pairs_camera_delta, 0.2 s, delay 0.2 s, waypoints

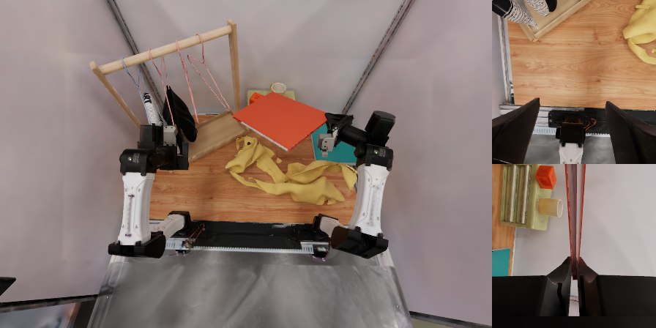R 297 -171 710, -64 -51 58, -14 -66 -74, 8. L -277 -2 765, 2 -10 99, 100 2 -2, 87. Camera 954, -1 -51 -86

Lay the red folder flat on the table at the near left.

R: position x=-83 y=+33 z=+11 rotation rx=-3.2 ry=-9.1 rz=-13.8 grip=-8 | L: position x=+0 y=+1 z=-1 rotation rx=-0.2 ry=+0.4 rz=-0.1 grip=+1
